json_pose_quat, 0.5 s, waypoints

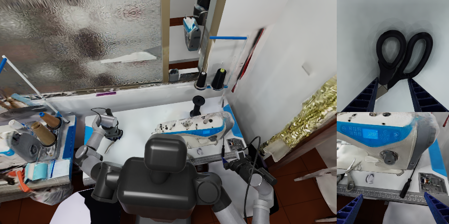R 247 -408 216, 76 32 -57, 39 -92 1, 103. L 376 383 12, 1 0 -100, 22 -98 0, 52. Camera -169 -45 1369, 52 3 -86, 8 -100 1
{"right": {"position": [0.247, -0.408, 0.216], "rotation": [0.090, -0.867, -0.180, -0.455], "gripper": 0.103}, "left": {"position": [0.376, 0.383, 0.012], "rotation": [0.001, -0.994, -0.109, -0.003], "gripper": 0.052}}

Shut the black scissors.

{"left": {"position": [0.375, 0.382, 0.011], "rotation": [0.000, -0.994, -0.109, -0.001], "gripper": 0.068}}
